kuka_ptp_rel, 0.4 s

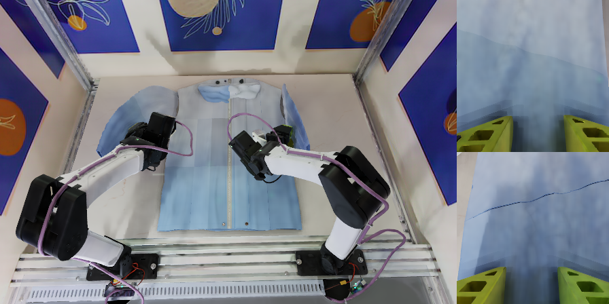R joints 42 102 60 -28 78 -43, 360 -211 146, 70 -69 -21, 42 16 89, 34. L joints -24 87 54 -21 -45 39, 377 272 138, 66 49 -57, -38 -44 -82, 34. Camera -116 -7 857, 51 0 -86, -2 -100 -1

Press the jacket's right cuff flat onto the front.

R: PTP_REL {A1 3.23, A2 3.04, A3 -5.13, A4 22.71, A5 4.66, A6 -22.84}
R: GRIP(23.1)
L: PTP_REL {A1 -2.95, A2 2.25, A3 1.62, A4 -1.54, A5 -6.04, A6 -0.45}
L: GRIP(0.0)
